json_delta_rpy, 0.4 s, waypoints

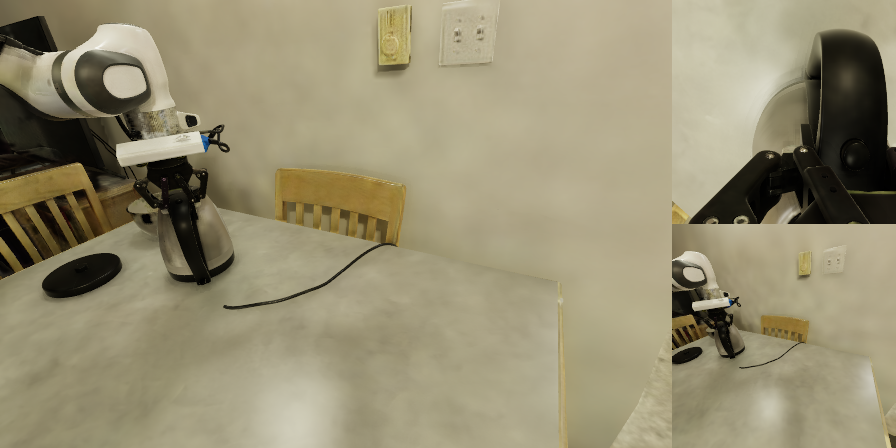R 662 144 163, 0 0 -100, -79 62 0, 39. Camera 286 -467 444, 75 47 -46, 50 -86 -7

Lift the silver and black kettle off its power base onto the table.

{"arm": {"rotation": {"roll": 0.3, "pitch": -0.1, "yaw": -0.8}, "grip": 0.66}}
